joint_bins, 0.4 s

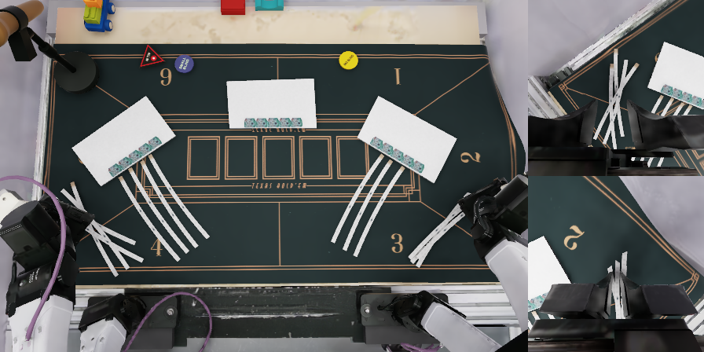R joints -32 83 29 2 14 19, 246 -491 21, 38 -53 -76, -82 -57 -1, 15. L joints 23 56 26 -23 -21 -26, 197 439 75, 36 53 -76, 83 -56 0, 58. Camera 209 17 813, 12 -1 -99, -1 -100 1

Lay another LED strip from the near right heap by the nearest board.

128 129 128 128 127 127 27 143 150 114 169 137 141 96
